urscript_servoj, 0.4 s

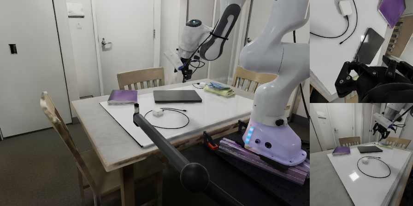R joints -54 2 51 -146 -64 169 148, 538 17 192, 47 -17 -87, 88 3 47, 87. Camera -405 734 494, 80 -47 -37, -50 -86 0
servoj([-0.9348, 0.0268, 0.8971, -2.5418, -1.1222, 2.9555, 2.5843])
rq_move(2)

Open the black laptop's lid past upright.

servoj([-0.5747, 0.2240, 0.5098, -2.3810, -1.2756, 2.8883, 2.8885])
rq_move(0)
